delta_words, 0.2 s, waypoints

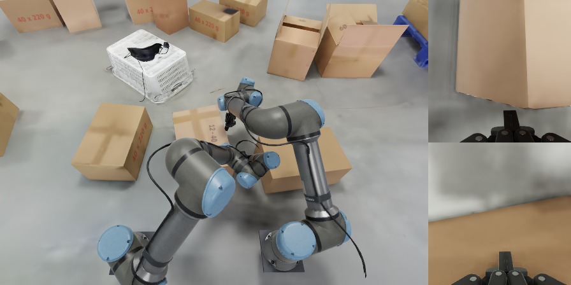R 77 1074 836, -33 86 -39, 21 -34 -92, 0. L 132 1081 598, -39 83 40, -19 -50 84, 0. Camera 1222, 0 83 56, 100 0 0

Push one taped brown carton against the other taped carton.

R left 1 down 16 near 3 tipaway 0 L left 3 down 17 near 2 tipaway 0 close 1
